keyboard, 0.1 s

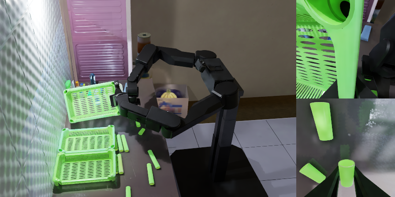R -105 1185 1568, -5 100 -3, -99 -6 -13, 24. L -181 1023 1496, -25 48 84, 95 -3 30, 12. Base. Camera 1223, 0 56 83, 100 0 0

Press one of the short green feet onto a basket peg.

R> a7 r17 w3 k3 e2 j3 x24 L> x12
